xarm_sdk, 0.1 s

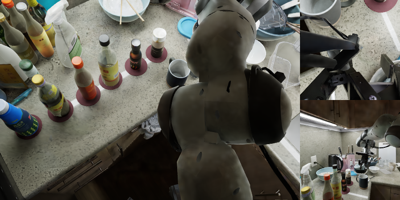R 682 -80 107, -5 33 -94, 99 15 0, 51. Camera 156 201 853, 37 -8 -92, -4 -100 7
arm.set_servo_cartesian([682.3, -79.6, 107.5, 179.7, -19.7, 98.5])
arm.set_gripper_position(491)

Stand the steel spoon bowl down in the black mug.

arm.set_servo_cartesian([618.6, -117.2, 81.5, 179.7, -8.9, 98.1])
arm.set_gripper_position(384)
